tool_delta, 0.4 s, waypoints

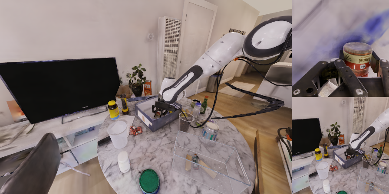R 87 499 628, -22 98 3, -96 -22 16, 45. Camera 527, -1 44 90, 100 3 0

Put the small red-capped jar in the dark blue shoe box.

R499498499501500501460
